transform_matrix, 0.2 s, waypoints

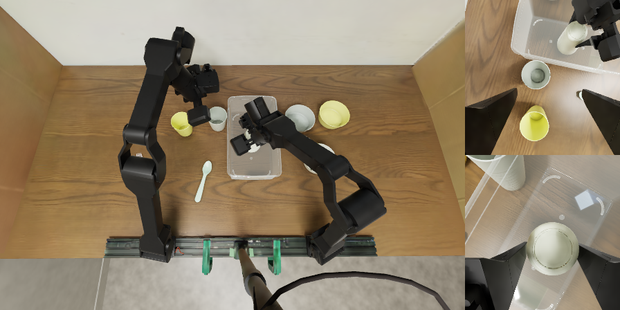R 371 -46 74, 32 17 -93, 48 -88 1, 58. L 426 112 201, 5 -34 -94, -98 -19 2, 86. Camera 62 31 788, 32 -1 -95, 0 -100 0
right matrix: 0.816 0.480 0.322 0.371 0.449 -0.877 0.171 -0.046 0.365 0.005 -0.931 0.074; gripper: 0.058
left matrix: 0.182 -0.982 0.047 0.426 -0.923 -0.187 -0.336 0.112 0.339 0.018 -0.941 0.201; gripper: 0.086

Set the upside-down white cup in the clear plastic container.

right matrix: 0.820 0.473 0.324 0.371 0.441 -0.881 0.171 -0.046 0.366 0.002 -0.930 0.065; gripper: 0.047
left matrix: 0.177 -0.983 0.041 0.425 -0.925 -0.180 -0.335 0.113 0.336 0.021 -0.941 0.200
